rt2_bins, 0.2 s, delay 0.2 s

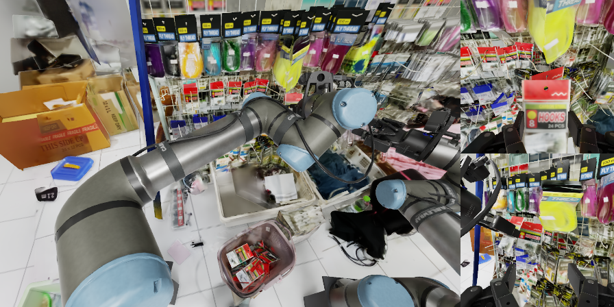R 410 -302 897, 67 73 -13, 74 -67 0, 72. L 475 -107 892, 82 8 -57, 10 -99 1, 59. Camera -83 75 1274, 66 3 -75, 8 -100 2

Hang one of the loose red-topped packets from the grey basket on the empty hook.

0 128 128 128 128 128 128 44 129 128 126 128 128 128 110
